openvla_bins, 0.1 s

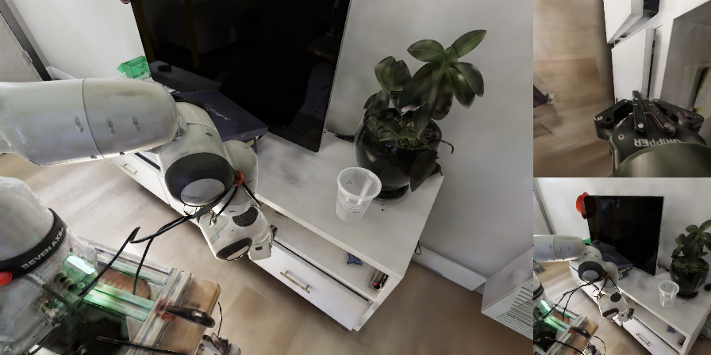R 8 259 1044, 19 45 87, 57 -77 27, 0. Camera 1203, 0 -69 -72

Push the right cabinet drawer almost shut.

128 128 128 128 128 128 0
